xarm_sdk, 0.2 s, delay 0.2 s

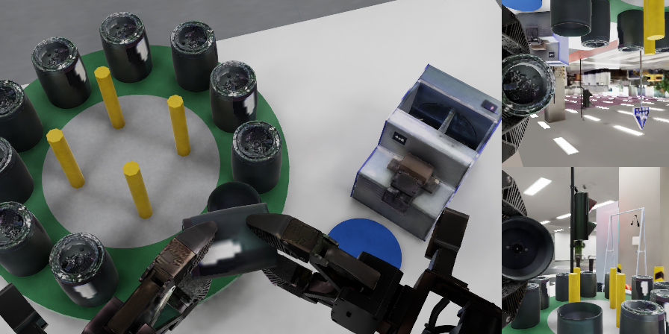R 396 -29 214, 64 77 -1, -1 0 -100, 69. L 395 0 215, 66 -75 -1, 0 -1 100, 69. Camera 122 13 838, 49 -9 -87, -17 -98 0
right.set_servo_cartesian([395.6, -28.9, 214.3, -90.3, 0.2, -39.6])
right.set_gripper_position(619)
left.set_servo_cartesian([395.3, -0.3, 214.6, 90.3, -0.3, 41.0])
left.set_gripper_position(620)

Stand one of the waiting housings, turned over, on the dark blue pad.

right.set_servo_cartesian([397.4, -28.4, 214.0, -90.1, -0.4, -39.7])
right.set_gripper_position(415)
left.set_servo_cartesian([390.4, 1.6, 214.5, 90.3, -0.2, 40.8])
left.set_gripper_position(784)
